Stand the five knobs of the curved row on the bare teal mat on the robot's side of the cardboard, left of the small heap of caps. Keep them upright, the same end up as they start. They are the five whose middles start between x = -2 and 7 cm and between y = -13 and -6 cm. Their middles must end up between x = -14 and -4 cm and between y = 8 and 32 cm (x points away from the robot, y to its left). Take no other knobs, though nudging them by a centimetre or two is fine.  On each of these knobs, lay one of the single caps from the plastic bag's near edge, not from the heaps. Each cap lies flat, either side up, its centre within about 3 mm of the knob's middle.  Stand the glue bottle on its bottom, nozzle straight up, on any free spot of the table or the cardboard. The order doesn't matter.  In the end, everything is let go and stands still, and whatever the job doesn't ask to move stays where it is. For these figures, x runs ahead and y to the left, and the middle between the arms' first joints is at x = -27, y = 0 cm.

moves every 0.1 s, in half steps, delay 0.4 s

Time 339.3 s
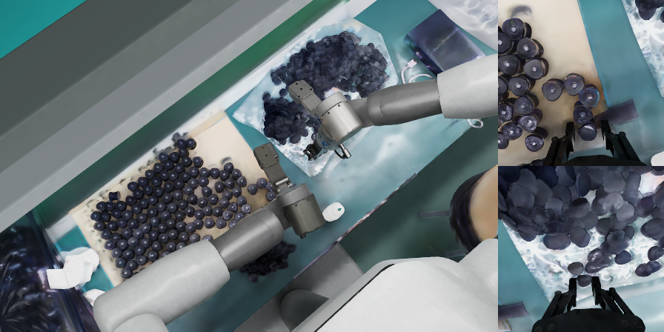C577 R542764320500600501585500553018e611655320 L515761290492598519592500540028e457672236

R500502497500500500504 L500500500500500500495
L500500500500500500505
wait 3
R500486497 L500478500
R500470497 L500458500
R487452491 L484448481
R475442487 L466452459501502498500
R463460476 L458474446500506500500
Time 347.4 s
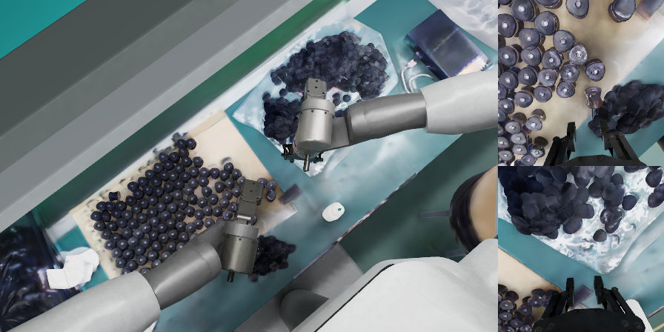C577 R531753316500600501598500481026e608666316 L493757265499600503596502473032e436650226

R507526510500526500500 L499508502497506500500
R504522505500518500500 L501508498
R499510502499510502500e500522483 L496506502
Re503520482 L493504503
L489504505
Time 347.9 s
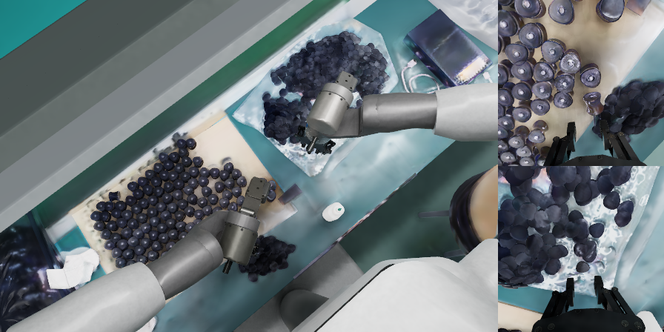C577 R538759322501600500588500452026e613670311 L494759266500600500593500464032e438651228

L488502504
L485502504
L485502504
Re498514489 L490494503
Re499514487 L494486501
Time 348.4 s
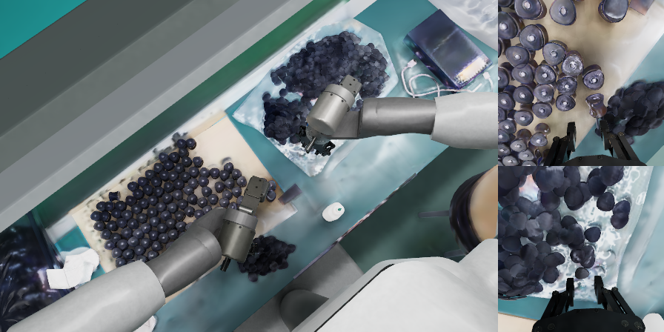C577 R538760322500600500585500448026e614674308 L492759267501600500593500464032e438651228

L507480505493494503500
L517478510489488505500
L517488514496494502500
L515498513496494502500
L516502512492490501500
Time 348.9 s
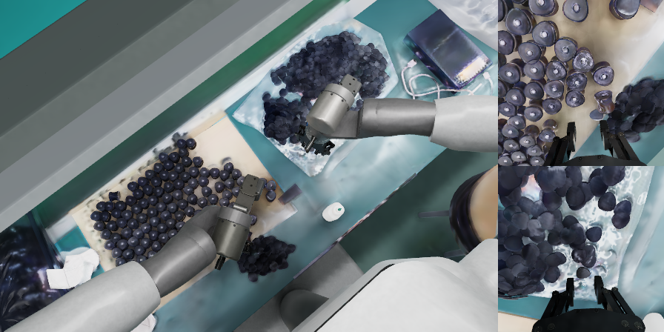C577 R537760322500600500585500448026e614675307 L490757266500600497594499466032e438650229

L520502514493492503500
L516502512493494503500
Re499510492 L513502506
Re499510492 L510502507497494500500e511518505
L514502505494492501500e513522506
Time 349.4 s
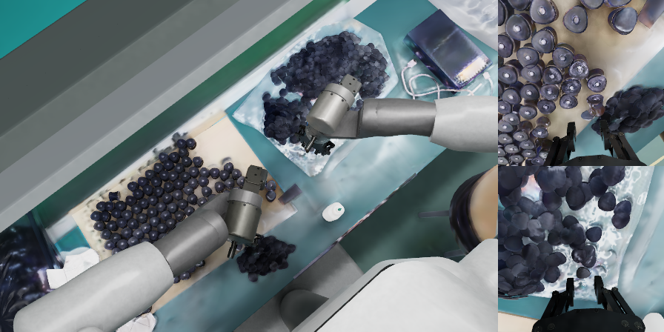C577 R537760323500600500585500448026e614675306 L494756269497600491596500473032e443650235

L520502507493492500500
L515502506
L507502505
hold
hold
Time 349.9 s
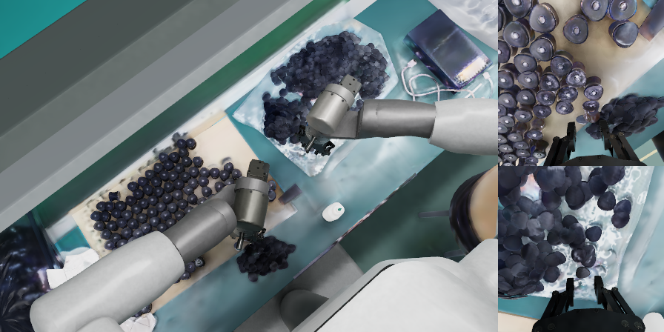C577 R537760322500600500585500448026e614676306 L497756270497599485598500479032e446652237

hold
hold
hold
hold
hold
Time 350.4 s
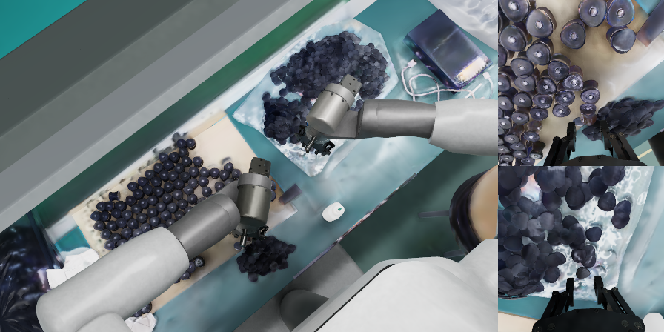C577 R537760323500600500585500448026e614676305 L498757271497599485598500480032e447652238

hold
L500508500
L502514501
L501516498
L501512498
L498512499e503522492
L497514500e501526491
L500514497
L497510498
L496508499
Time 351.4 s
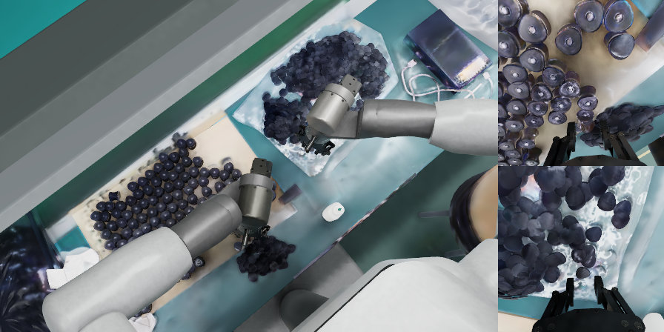C577 R537760323500600500585500448026e614676305 L499759271497599485598500479032e448655238

L494506501499500502483
L496502499499500502483
L498500499500500500489
hold
hold
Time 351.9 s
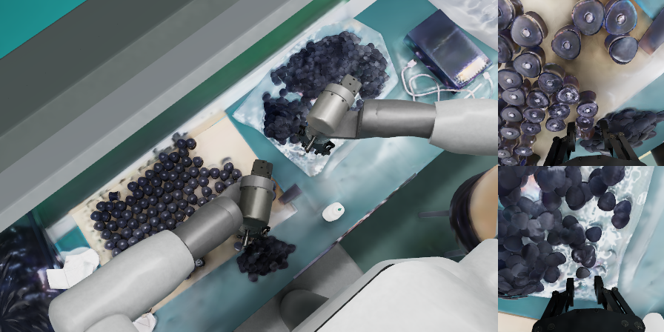C577 R537760323500600500585500448026e614676305 L498762271497599485598500480027e449658237

hold
L498502499502500501506
hold
hold
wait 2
L500494500
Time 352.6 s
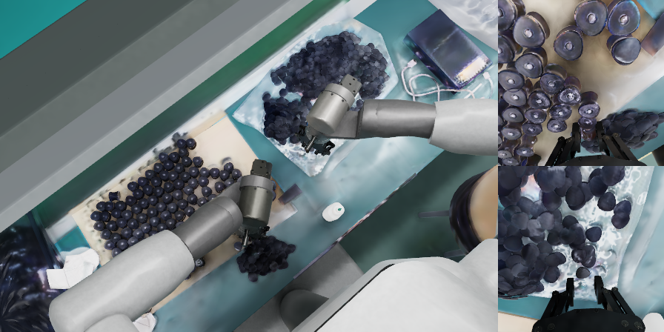C577 R537760323500600500585500448026e614676305 L499762271497599485598500480020e448658237

L499486502
L499476502504500498500
L499470502510500497500
L497468498523500495500
L495468494533500494500
L493476478536500491500
L494484471536500491500e445512402
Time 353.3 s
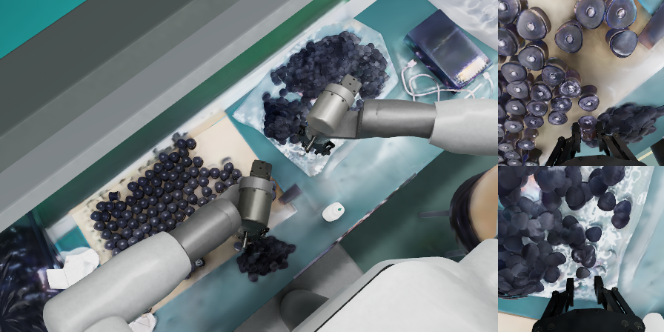C577 R537760323500600500585500448026e614676305 L498758270497599488598500480020e445656233

L489494460534500490500e452516395
L493500458533500489500
L490502459531500490500
L490504459534500490500
L488506457534498490500
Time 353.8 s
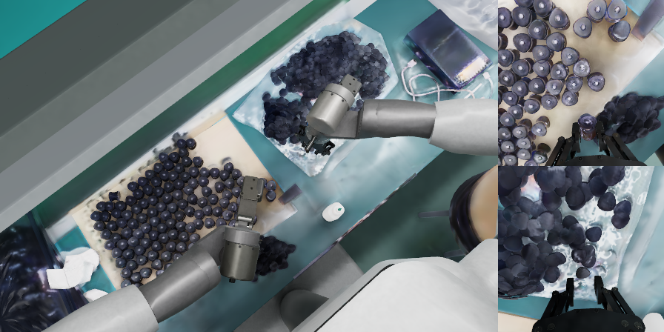C577 R537760323500600500585500448026e614676305 L494753268503597523598502479020e433656215

L488508455531498490500
L487506456531500490500
L485506455531500490500e508500398
L484510457533498492500e515506406
L481518457532496493500
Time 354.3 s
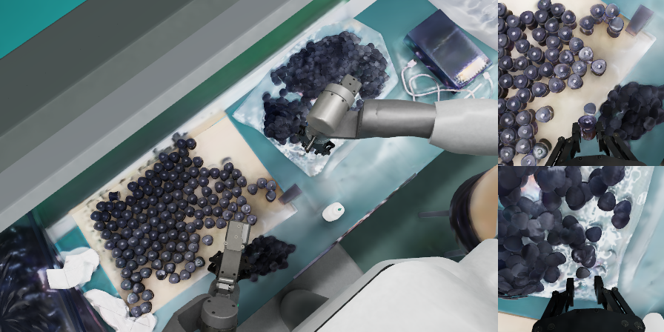C577 R537760323500600500585500448026e614676305 L491753261510583554598501480020e427656189

L485524465530498492500
L488528472530498492500
L491526481523500495500e519532477
L499524487515500496500e518532481
L497518498508498499500
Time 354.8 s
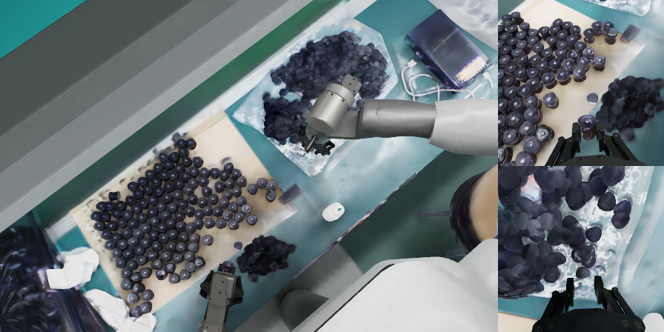C577 R537760323500600500585500448026e614676305 L488754253516559579598500480020e429657171

L500518500
L501514506
L499508504
L499506504
L499508504
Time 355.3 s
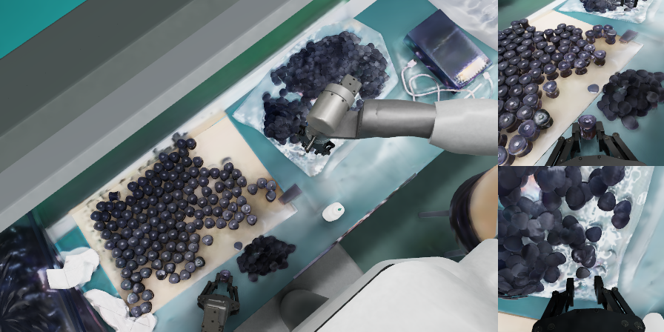C577 R537760323500600500585500448026e614676305 L487759250517549586598500480020e432663168

L499508504
L499506504
L499502504
hold
hold
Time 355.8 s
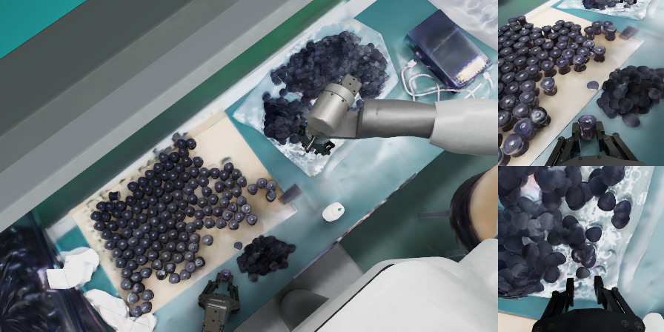C577 R537760323500600500585500448026e614676305 L487761250518548586598500480020e433665169

hold
hold
L499502502
L499504502
L498504499499500502517
L498504499499500502517
L500500500500500500512
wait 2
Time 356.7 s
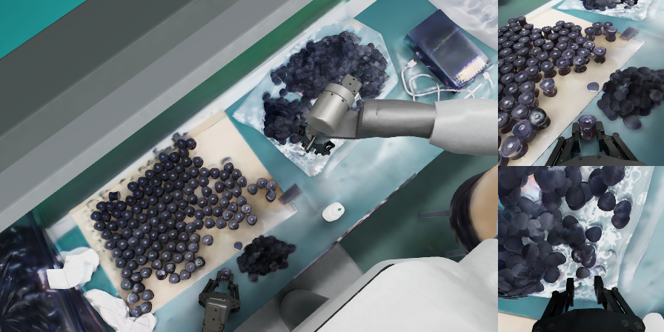C577 R537760323500600500585500448026e614676305 L487762251517548586598500480024e433665169

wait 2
L500496500
L500492500
L500486500496498499500
L498484499493496500500
L500476500485490497500
L498472499475484494500
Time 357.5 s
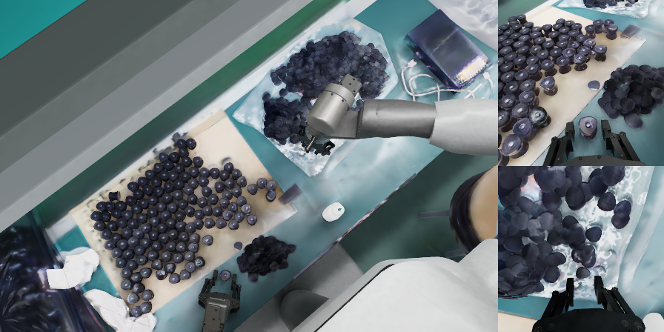C577 R537760323500600500585500448026e614676305 L487761251517548586598500480036e433664169

L503464507473482493500
L502462514475480494500
L508468523475480494500e498500506
L509474529475482494500e498512520
L515480535473482493500
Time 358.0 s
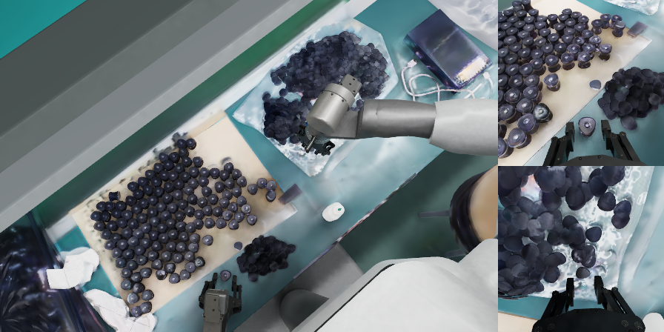C577 R537760323500600500585500448026e614676305 L486757250510563577600494492036e431661168

L515486538473480493500
L516488543475482494496
L514492539473482496500
L510492541473482496495
L510494541473480493500
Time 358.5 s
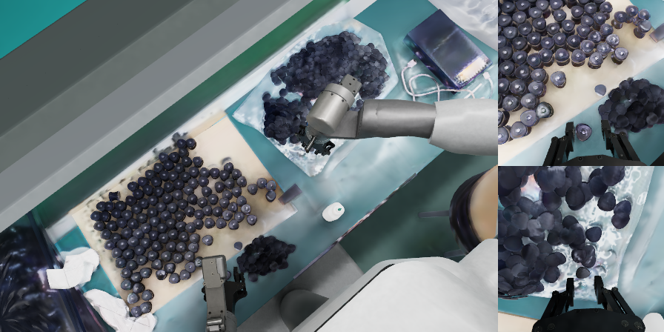C577 R537760323500600500585500448026e614676305 L488753254500582557598489515036e431662174

L508500540475480494500
L508508537473482496500
L505514531475482497500
L501514526480484498500
L502512518484488498500
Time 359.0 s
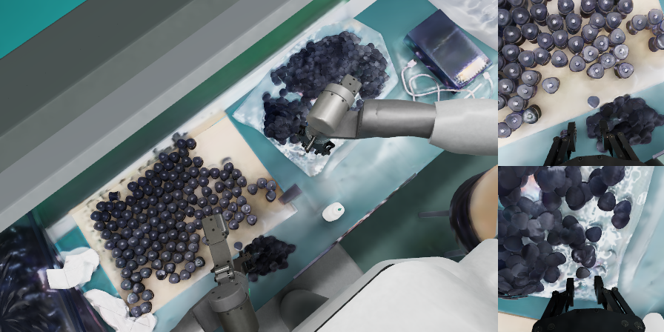C577 R537760323500600500585500448026e614676305 L492753261498595531593491535031e433670192

L500512514485490497500e505488545
L500512510485490497500e503484544
L493512510486488500500
L498510503488492499500
L498508506493494500500
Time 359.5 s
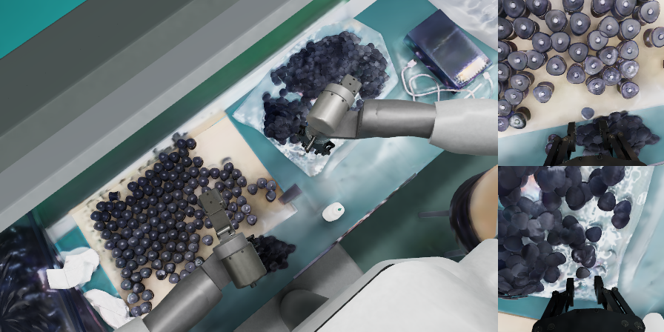C577 R537760323500600500585500448026e614676305 L494757265499599511587495549031e438674205

L499510504491494499500e505494523
L500506503494496498500e502492518
L494500505
L499500502
hold
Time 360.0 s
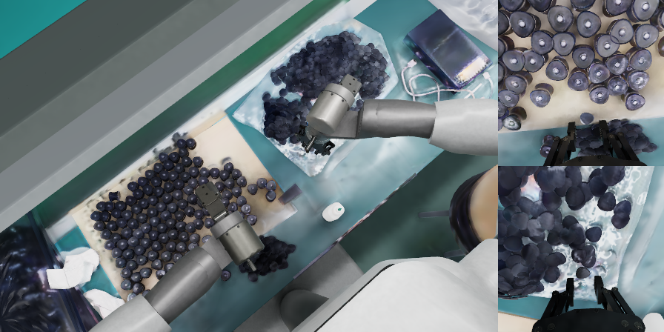C577 R537760323500600500585500448026e614676305 L494760266501600500583499555031e439672212

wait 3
L500506500500500500491
L500512500500500500491
L497516500500500500494
L498514499
L498510499
L501510498
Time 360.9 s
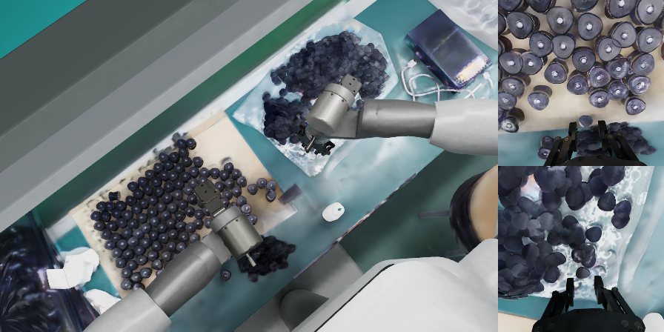C577 R537760323500600500585500448026e614676305 L493761267500600500583500556024e439672213

L500508500
L501506498
hold
hold
hold
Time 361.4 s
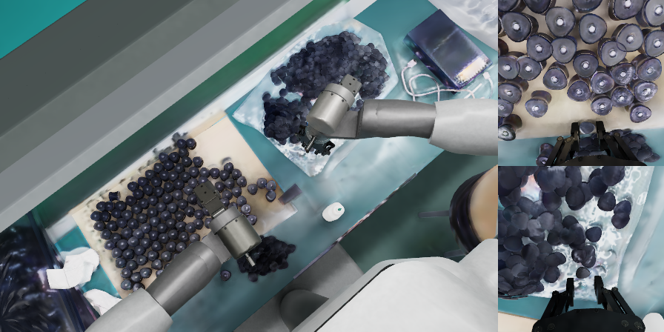C577 R537760323500600500585500448026e614676305 L493763267500600500583500556023e440672213

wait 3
L500502500502502501490
L500502500502502501490
L501502498500500500493
L501502498500500500495
L501502498500500500495
L501502498500500500495
L501502498500500500505
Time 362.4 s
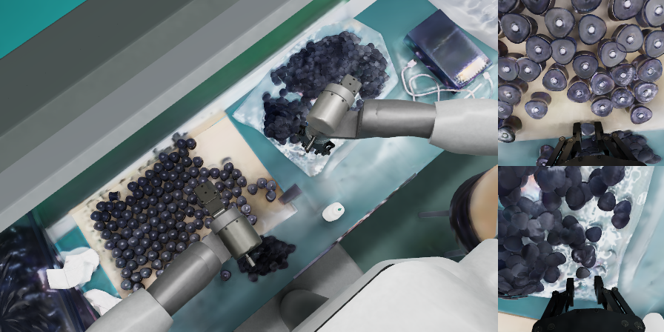C577 R537760323500600500585500448026e614676305 L493764267500600501583500556018e440672213

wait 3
L501482498
L501462498
L490446483
L478442465
L477466457
L481488465
L482498470e482480477
L485500472e484478484
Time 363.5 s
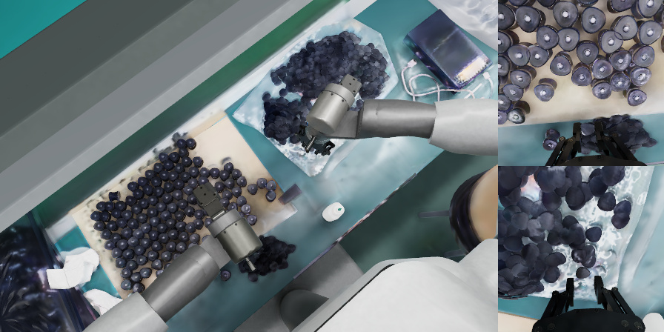C577 R537760323500600500585500448026e614676305 L492755262500600500583500555018e437669210

L486500478
L490500483
L492500487
L492500487
L492500484
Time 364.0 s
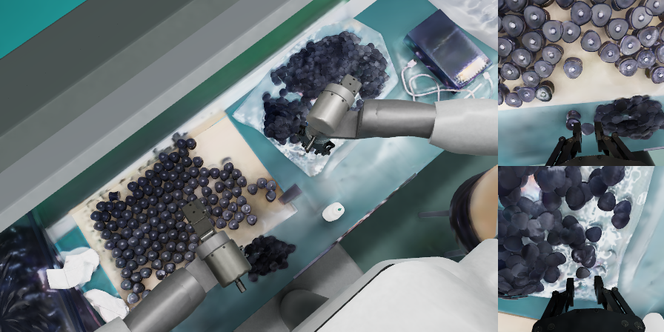C577 R537760323500600500585500448026e614676305 L488754255500600500583500555018e432665203

L492500484e491484496
L495500489e492484501
L495498497
L496498499
hold
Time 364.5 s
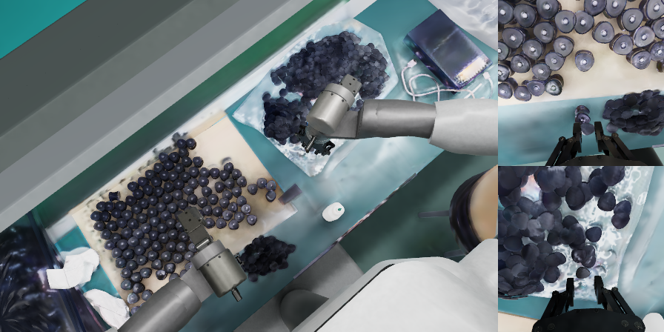C577 R537760323500600500585500448026e614676305 L487754251500600500583499556018e431664201

hold
hold
hold
L501508498
L501516498
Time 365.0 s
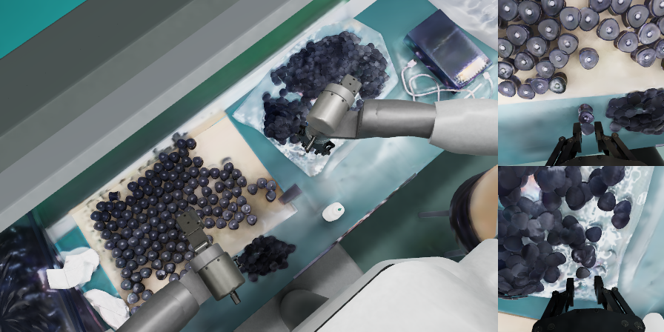C577 R537760323500600500585500448026e614676305 L486754251500600501583500556018e430662201

L500518497
L500516497
L501512498
L500512500
L502514501
L500512500
L500508500
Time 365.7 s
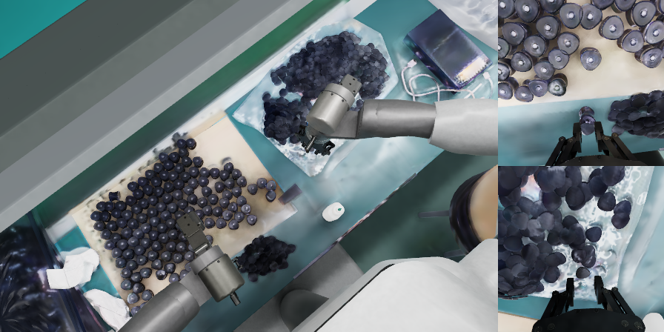C577 R537760323500600500585500448026e614676305 L486757250500600500583500556018e430663200

L499506502
hold
hold
hold
hold
